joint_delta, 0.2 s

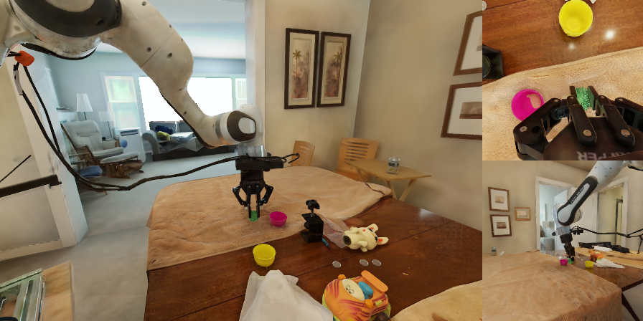R joints 7 31 -7 -103 -11 124 -48, 607 -46 74, -16 -22 -96, -83 56 1, 25. Camera 204 -451 405, 63 73 -26, 75 -66 -2

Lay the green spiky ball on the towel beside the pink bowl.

R491464507430497560465490
